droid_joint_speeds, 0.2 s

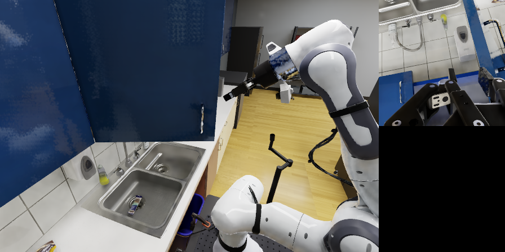R joints -20 -81 -18 -123 4 88 -20, 100 -143 741, 78 -2 -62, 13 98 13, 35. Camera -6 497 969, 33 -81 -48, -93 -37 0

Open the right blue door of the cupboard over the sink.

[0.38, 0.33, -0.42, -0.08, -0.06, 0.62, -0.39, 0.59]
